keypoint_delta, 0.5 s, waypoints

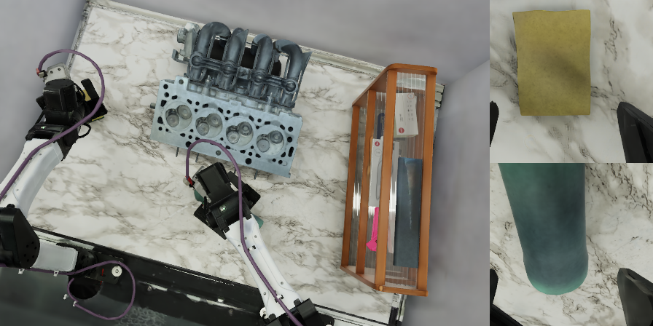R -24 962 3, -10 99 8, 64 0 77, 87. L -459 984 295, -27 73 63, 93 1 38, 87. Camera 1072, 0 99 14, 100 0 0

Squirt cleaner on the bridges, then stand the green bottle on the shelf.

R485499503497499494498501505 L500500499501499502500500503
